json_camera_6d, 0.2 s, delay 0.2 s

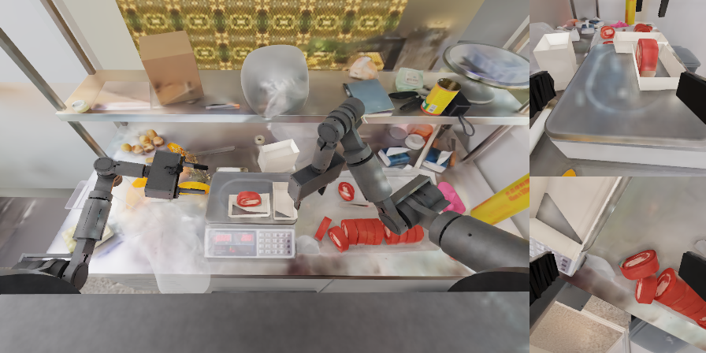R 146 72 753, 0 58 81, 84 -44 32, 96. L -218 10 801, 95 14 28, 5 81 -58, 96. Base. Camera 851, 0 -58 -81
{"right": {"position": [0.146, 0.072, 0.753], "rotation": [-0.543, -0.684, 0.488, 0.840, -0.439, 0.318], "gripper": 0.096}, "left": {"position": [-0.218, 0.010, 0.801], "rotation": [0.312, -0.568, -0.761, 0.050, 0.810, -0.584], "gripper": 0.096}, "base": [0.000, 0.000, 0.000]}

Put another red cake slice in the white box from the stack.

{"right": {"position": [0.190, 0.126, 0.808], "rotation": [-0.788, -0.505, 0.351, 0.615, -0.641, 0.459], "gripper": 0.095}, "left": {"position": [-0.218, 0.010, 0.801], "rotation": [0.312, -0.569, -0.761, 0.050, 0.810, -0.585], "gripper": 0.096}, "base": [0.000, 0.000, -0.001]}
